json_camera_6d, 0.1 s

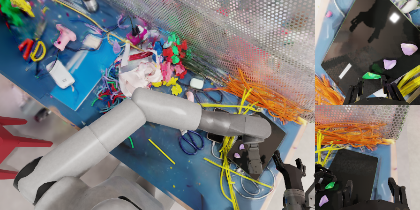R 479 192 702, 31 -62 72, 93 37 -8, 72. L 380 137 794, 39 26 88, -92 15 36, 36. Camera 846, 0 -24 -97
{"right": {"position": [0.479, 0.192, 0.702], "rotation": [0.214, -0.693, -0.689, 0.925, 0.370, -0.085], "gripper": 0.072}, "left": {"position": [0.380, 0.137, 0.794], "rotation": [0.041, 0.952, -0.302, -0.920, 0.154, 0.361], "gripper": 0.036}}

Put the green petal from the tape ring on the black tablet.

{"right": {"position": [0.479, 0.192, 0.702], "rotation": [0.214, -0.693, -0.689, 0.925, 0.370, -0.085], "gripper": 0.072}, "left": {"position": [0.379, 0.137, 0.795], "rotation": [0.041, 0.952, -0.302, -0.920, 0.154, 0.361], "gripper": 0.070}}
